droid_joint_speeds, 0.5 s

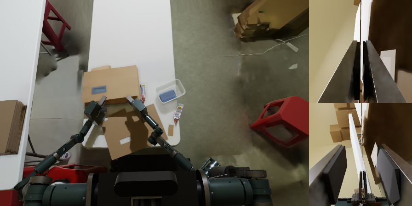R joints -89 104 48 -75 142 -9 -58, 510 116 99, 75 62 -21, -20 -8 -98, 30. L joints -79 -56 129 -99 108 20 -51, 527 273 80, 90 -41 -15, -20 -9 -98, 2. Camera 61 -16 1291, 33 -2 -94, -3 -100 1

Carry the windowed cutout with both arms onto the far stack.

[0.25, -0.32, -0.35, -0.16, 0.19, -0.13, 0.08, 0.57, 0.05, -0.05, -0.07, -0.07, -0.35, -0.14, 0.38, 0.84]
